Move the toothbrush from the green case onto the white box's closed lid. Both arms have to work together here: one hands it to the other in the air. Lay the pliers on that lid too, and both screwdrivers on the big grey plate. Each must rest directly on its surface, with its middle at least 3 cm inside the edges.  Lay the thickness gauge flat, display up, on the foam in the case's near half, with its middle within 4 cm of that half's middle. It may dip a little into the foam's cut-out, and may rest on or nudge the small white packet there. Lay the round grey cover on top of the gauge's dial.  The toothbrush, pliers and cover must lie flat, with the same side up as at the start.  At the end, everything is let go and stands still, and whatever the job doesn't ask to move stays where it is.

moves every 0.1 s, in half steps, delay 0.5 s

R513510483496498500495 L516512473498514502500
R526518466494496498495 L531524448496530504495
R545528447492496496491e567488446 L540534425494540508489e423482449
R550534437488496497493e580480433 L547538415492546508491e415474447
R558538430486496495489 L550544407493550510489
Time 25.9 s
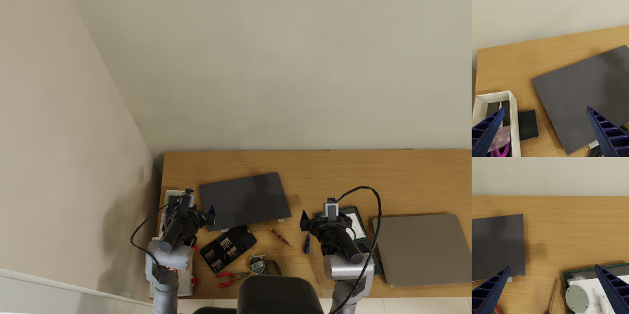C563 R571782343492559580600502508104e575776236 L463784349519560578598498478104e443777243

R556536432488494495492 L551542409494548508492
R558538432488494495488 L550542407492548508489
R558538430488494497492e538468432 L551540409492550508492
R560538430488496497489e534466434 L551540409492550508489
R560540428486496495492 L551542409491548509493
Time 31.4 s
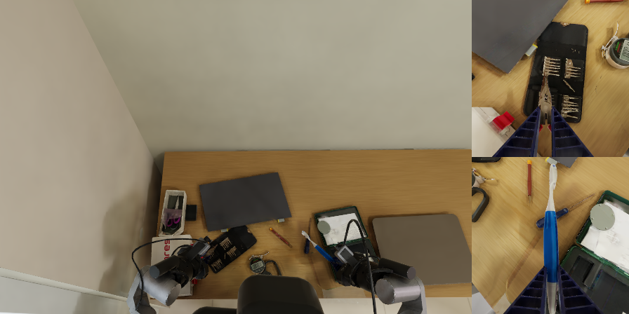C563 R581804302454578541566500575015e609758211 L470805309542577548575500434016e420765217

R442492494498456500490e524480569 L405506494500452500490
R454494495498464500490e524474559 L440522494500468500490
R470498498500474498490 L474538496500486500490e495490484
R482500497500488500490 L494528496498496500517e483488489
R494502498 L498512494496500502517
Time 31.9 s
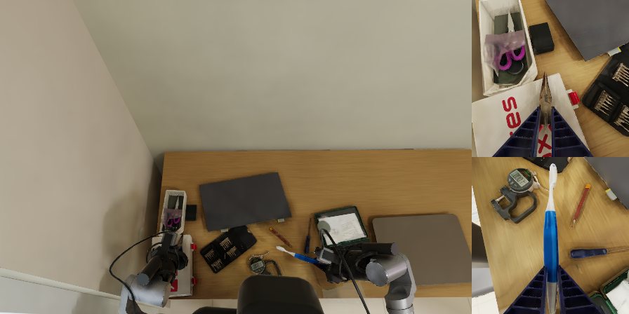C563 R565802301441578518528499596015e614756226 L444803315513577563598500479016e427767211

L502502498498500500513
hold
hold
hold
hold
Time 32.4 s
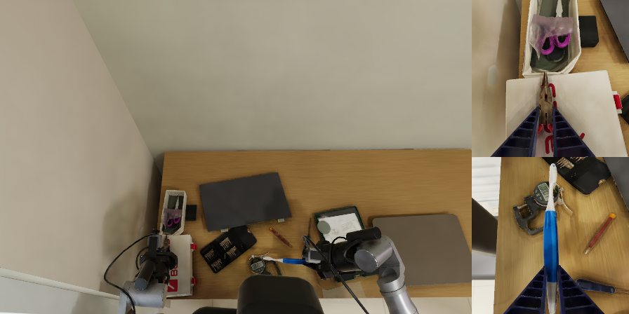C563 R556800300438579504505499600015e617754237 L433808314501576564600500499024e430766207

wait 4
L509482513502504500500
L520462529502508498500
L566466524506524496500
L605484508508540496500
L626496496506546494500
L626496496508546492500
L630494498508546492500
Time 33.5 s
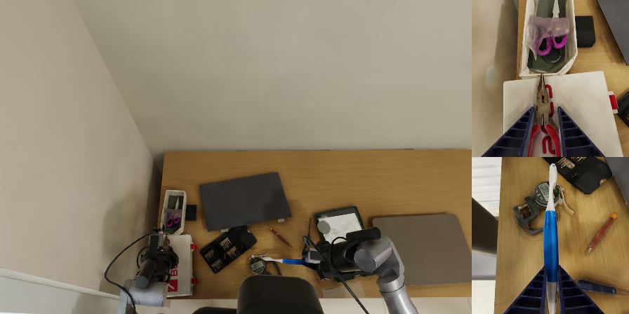C563 R556801300438579503505500600014e617754237 L434806315502577564600500497031e429766209

L626498496506546494500
L628496496508548492500
L626496494508546492500
L626494490508548492500
L628490488508550492500
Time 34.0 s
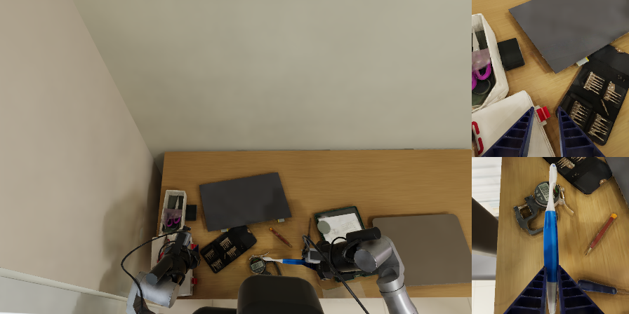C563 R556801300438578503505500600014e617754237 L463803316530572562592496461031e426767214

L623488485508550494505
L621484481508552492505
L612480471508554492508
L606478468509552491506
L600476464508550494509
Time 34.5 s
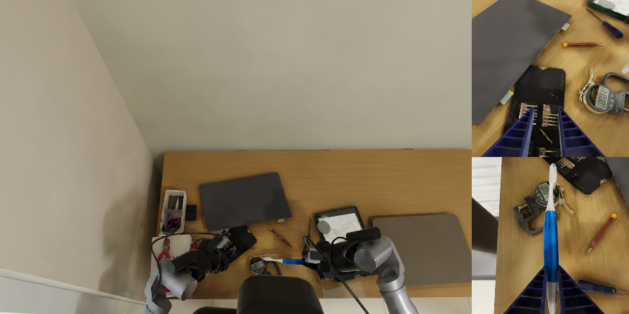C563 R556801300438578503505500600014e617754237 L496801314560565546565493425031e426771228

L598474460506550494507
L574478471506540494506
L551486479504528496500
L525494490502512498500
L510498497
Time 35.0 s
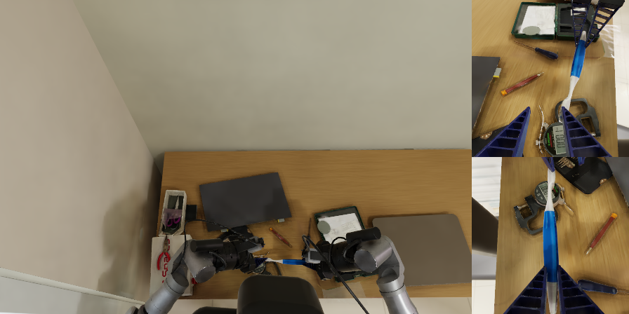C563 R556801300438579503505500600015e617754237 L526796306580558516522497402042e430772248

hold
hold
hold
hold
hold
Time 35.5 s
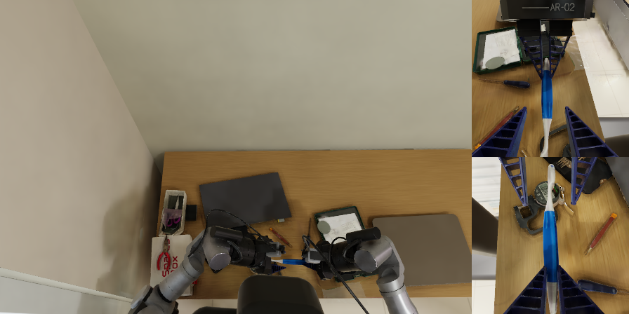C563 R556801300438579503505500600015e617754237 L540792300584555496495500400050e437772261

hold
L512516499500502500488
L524534497500502500488
L520538495500502500492
L512536495
L506522500498500500463
L502506500498500500463e492496506
L500498500500500500479e491494509
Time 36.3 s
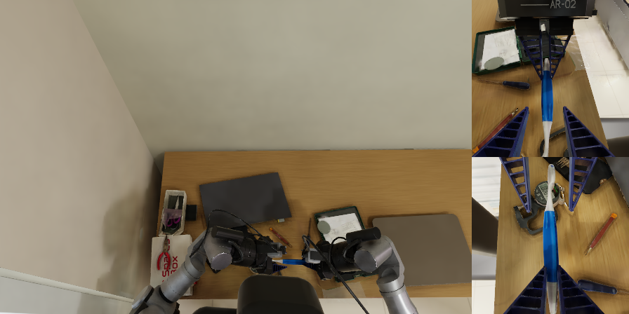C563 R556801300438579503505500600015e617754237 L542795300584554496495500400042e438772261

L500498498500500500486
L502498498500500500486
L502498498500500500486
hold
hold
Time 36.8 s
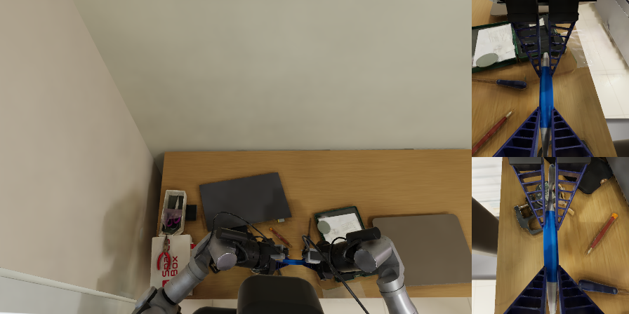C563 R556801300438579503505500600015e617754237 L545801300584554496495500400015e439773260

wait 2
R502500500500500500520
R502500500500500500520
R500500500500500500515
L496502504
L498502504
L498500504
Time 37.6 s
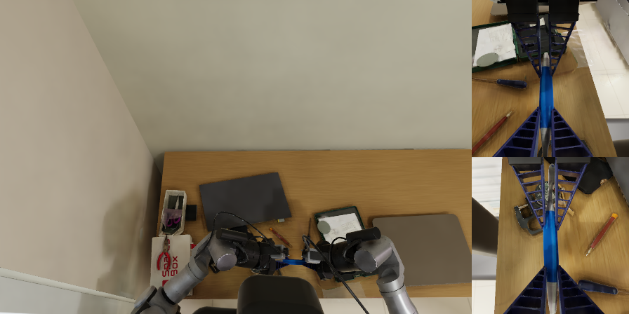C563 R556801300438578503505500600016e617754237 L545800300584555496495500400015e439772260

hold
R508476500500500498516
R516450499500500498516
R512462503502498500508 L470502502500488500490
R504488502e520474503 L442504503500476500490
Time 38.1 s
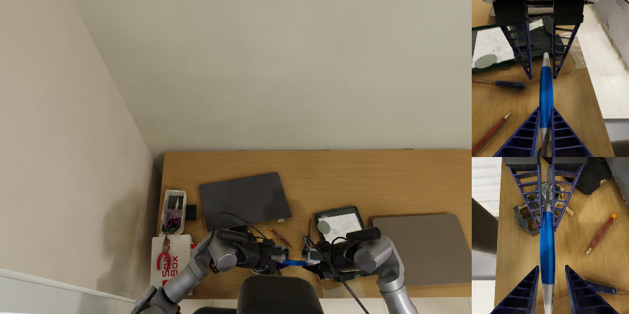C563 R556801300438578503505500600033e617754237 L545800299584554495494500400015e439772260

R486504499500502500500e514482501 L408506500500460500490
R472512498500504498500 L388502501500450498490
R452512497500504500507 L378504497498448498490
R442514498500506502507 L376504499500448500490
R434516496500506502508 L376504497500448500490
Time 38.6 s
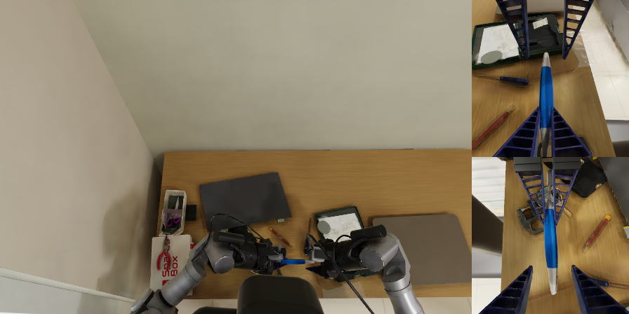C563 R558794300438579503504500600049e619751238 L541800300584554501501500400015e436772255

R428518496500506500505 L376506497498446500490
R424518497500506500507 L374506498498446500490
R424516495500506502505 L374504500498446500490
R428516494502506502507 L372504500498444500490
R430516496502508500505 L374502500500444500490
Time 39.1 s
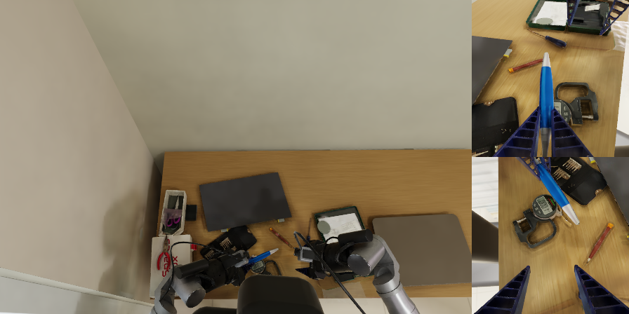C563 R548798300439579506511500599056e617753239 L511801302575554538545501411015e423767222

R436514494500506500506 L374504498500446500490
R443512493500504502500 L372504498498446500490e553466451
R460510496 L380506499498450500490
R468506496 L390506501500454500490
R484504499 L430524498500470500490
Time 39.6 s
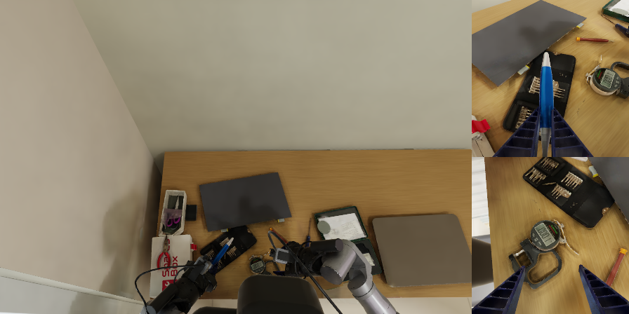C563 R530803300440579512519500598067e609761242 L477802303547554570583500444015e428753192

R494502498 L472538498500488500490
L494526498498496500514e486502505
L500506500500500500512e484498503
L504500500500502500509
hold
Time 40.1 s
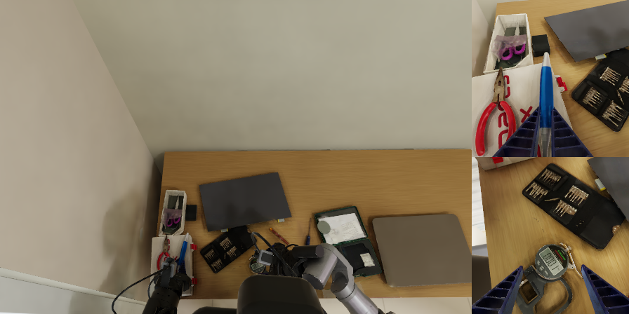C563 R519806299440579514522500597072e601766244 L447804303513554583599500485015e442748182

hold
hold
L503480516
L504460532
L504442570504500500513e479552549
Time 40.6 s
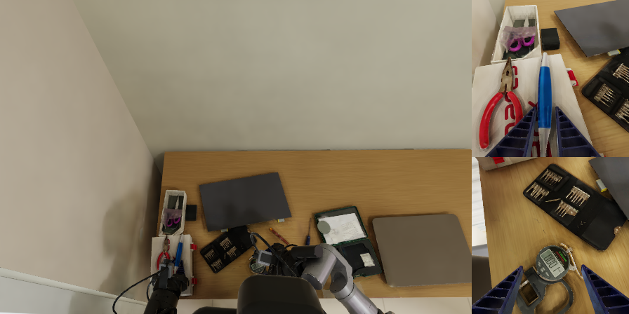C563 R519806299440579514522500598072e601766245 L445808303510554583599500488026e442748182

L504440594502500500513e459576585
L509436610504502502520
L507436612504502502514
L507438610502502500520e446556641
L504442606502500500514e445534644
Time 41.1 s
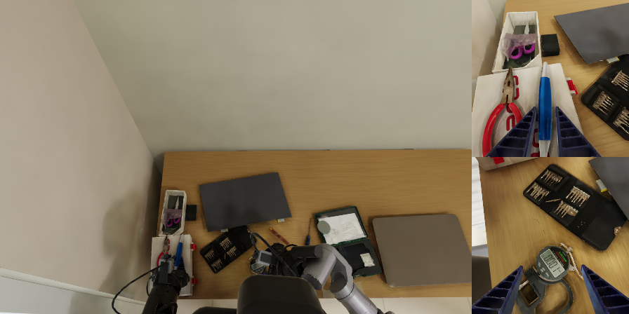C563 R519806299440579514522500598072e601766245 L445803307509555583599499489029e442753187

L505456584502502502513
L504468560502502502507
L500486530
L500496508
hold
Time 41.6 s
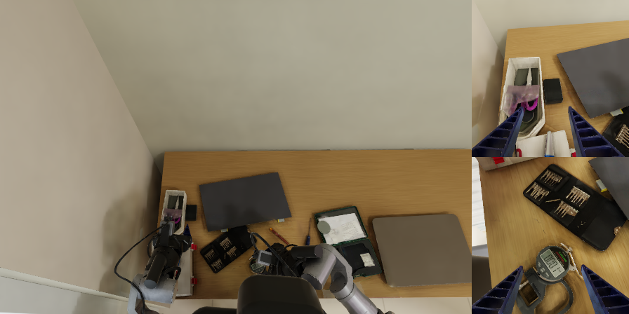C563 R519806299440579514522500598072e601766245 L447789334510555583599499489060e432770215

hold
hold
R496518502500502500500
R490536503
R492548496
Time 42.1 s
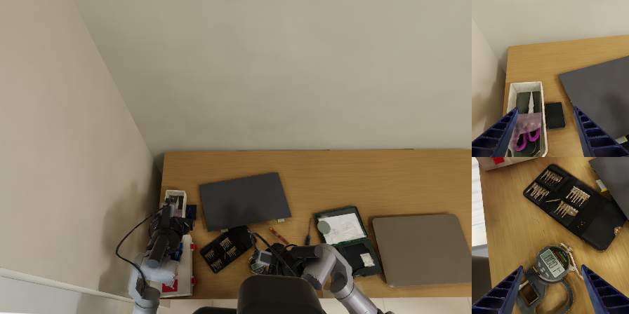C563 R519806299440579514522500598072e601766244 L447783344510554584599500488070e428772230

R494548498
R498540498
R500532498
R502518498498502500460
R502506496498502500460
R500500498500500500460
R500500498500500500460
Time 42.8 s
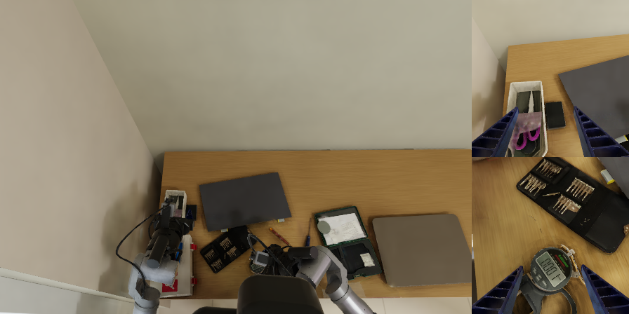C563 R517815300440579515523499597072e599768242 L447783344510554583599500488070e428772230

R500500498500500500460
R500500498500500500460
R500484498
R500468500
R498448506
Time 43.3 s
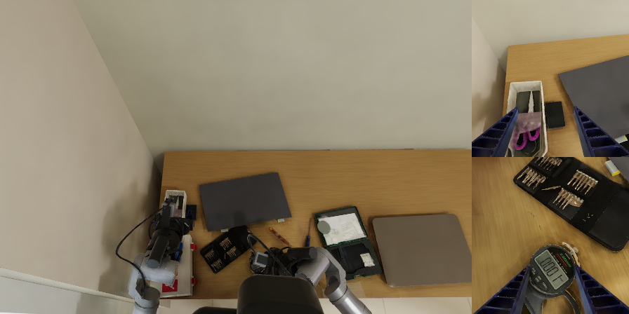C563 R517818300440579515524500597056e598768241 L447783344510554583599500488070e428772230

R500440506
R500460506
R500484506
hold
R500496502
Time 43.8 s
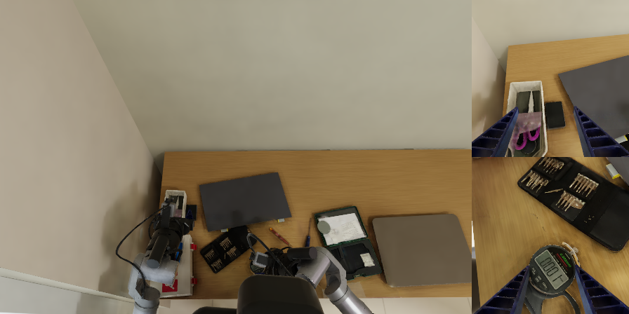C563 R517814299440579514524501597056e598768242 L447783344510554583599500488070e428772230

R500496502
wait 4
R539500508500508500490
R577500513500518500490
R609502519500526498490
R619498519500530500490
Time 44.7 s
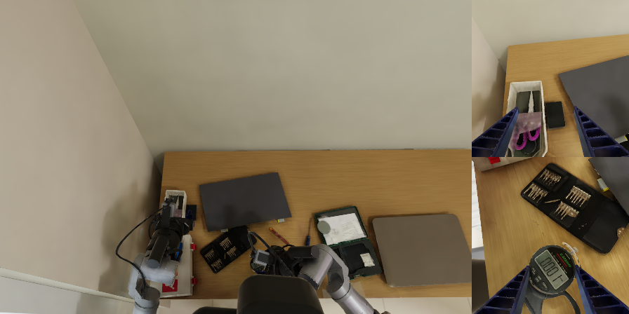C563 R517808300440579514524500597056e600766243 L447783344510554583599500488070e428772230

R630500522500532498490
R627500520500532498490
R630500522500532500490
R631502520498532500490
R634504522498532498490
R632502522500532498490
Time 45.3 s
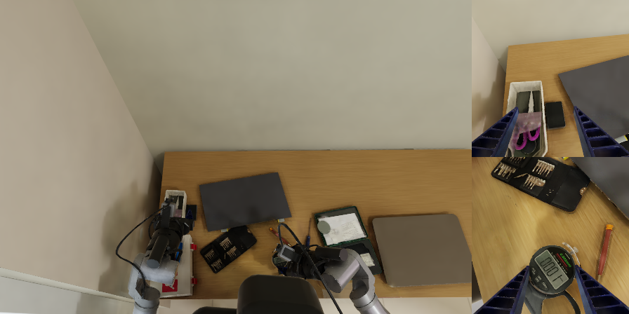C563 R540807304444579526542500591056e610761232 L447783344510554583599500488070e428772230

R631502520500532498490e502488474
R633502520500532500490e501492482
R617510517498528500490
R605518514498526500490
R559530508500514500490
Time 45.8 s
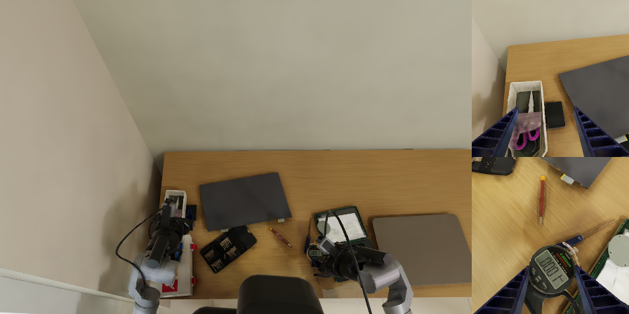C563 R573807310453579540566500576056e617753220 L447783344510554583599500488070e428772230

R522542503
R500530496498502500517
R500512496498502500517
R500504498500500500514
R500504498
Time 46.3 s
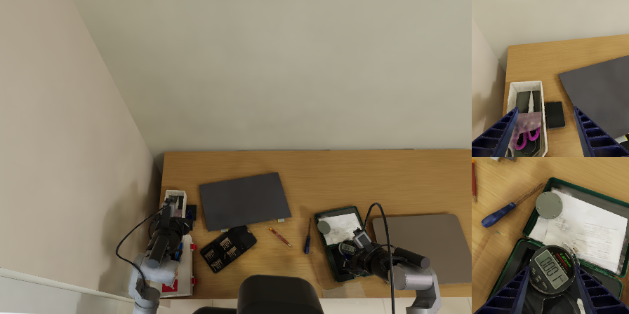C563 R602809315464579550581500558056e618751216 L447783344510554583599500488070e428772230

R500504498
R500506496
R500504496
R500504498
hold
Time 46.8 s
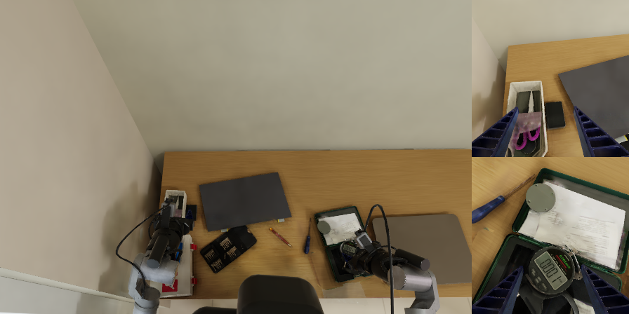C563 R603813315465579551582499557072e616752216 L447783344510554583599500488070e428772230

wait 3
R498472500
R496446500498502500500
R468448506494522498500
R436468508488540497500
R410490507486542497495
R408502510486544497495
R404508508486544499495
